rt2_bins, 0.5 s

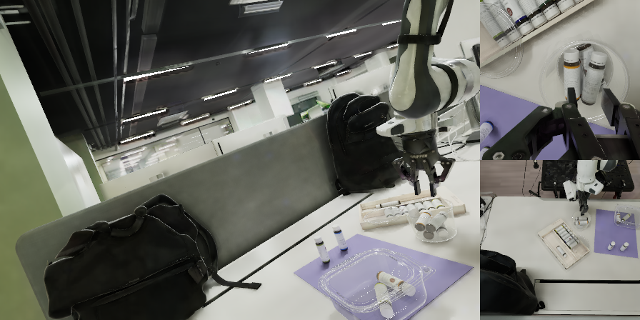R 443 -104 121, 16 4 -99, -98 -11 -16, 28. Camera 41 584 413, 89 -45 -5, -44 -82 -36

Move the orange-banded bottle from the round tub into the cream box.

0 123 131 126 127 127 133 169
